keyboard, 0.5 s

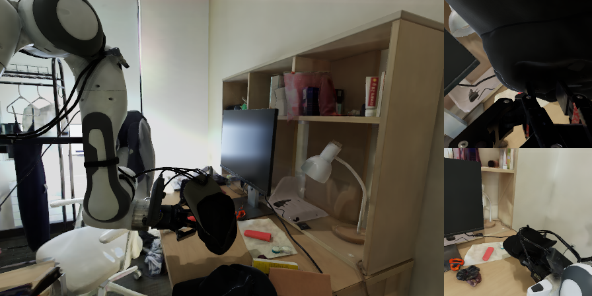R -45 328 647, 97 15 20, 6 64 -77, 31. Camera 483, 0 15 99, 100 -2 0

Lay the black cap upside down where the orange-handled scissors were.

> a13 f44 w33 k26 q12 l12 x30
